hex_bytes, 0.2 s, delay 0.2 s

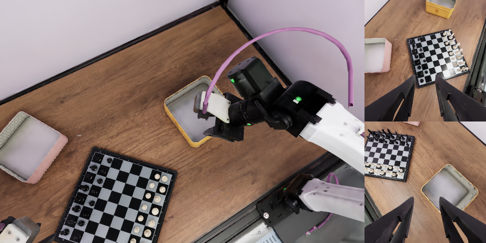R 78 564 201, -56 82 8, 14 0 99, 47. L -293 559 -55, 34 79 51, 85 -2 -53, 36. Camera 750, 1 94 34, 100 -2 0

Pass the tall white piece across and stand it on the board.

8008008008008008006EE7F77FE7FE7F88107FE92A
